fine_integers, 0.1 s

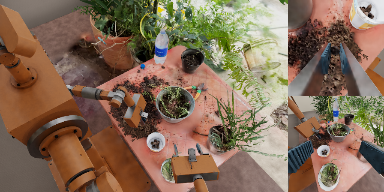R 386 -343 296, 44 75 -50, 86 -50 0, 88. L 366 -50 73, 22 -29 -93, -81 -59 -1, 16. Camera 67 -482 1189, 30 43 -85, 82 -57 0
38612,-34269,29650,-20476,-11791,-11807,8800,36552,-4971,7270,26244,-13321,4988,1584

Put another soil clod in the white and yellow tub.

38624,-34282,29632,-20477,-11790,-11807,8800,34378,-14520,9860,25104,-12976,6443,866
